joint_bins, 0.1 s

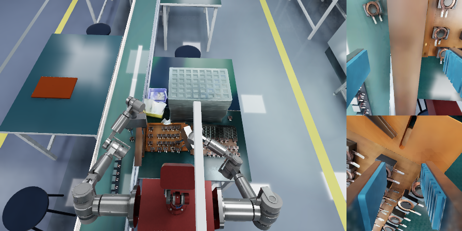R joints 155 -101 21 52 56 -76 -59, 460 -47 62, 14 26 -95, -88 -41 -24, 30. L joints -148 -97 124 -52 -31 111 -39, 482 259 162, -14 -2 -99, 10 -99 0, 67. Camera -107 18 1342, 53 1 -85, 3 -100 1

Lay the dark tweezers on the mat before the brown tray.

132 127 112 130 119 131 109 100 128 128 128 128 128 128 128 225
